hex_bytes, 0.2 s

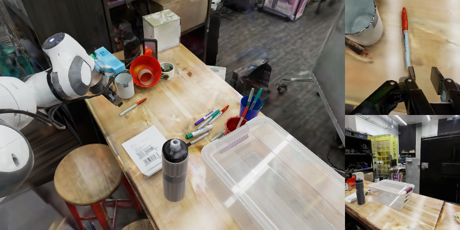R -208 675 701, 32 91 27, 63 1 -78, 30. Camera 772, 0 73 68, 100 0 0

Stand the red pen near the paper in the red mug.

7D97D283080C7F07ADA9D
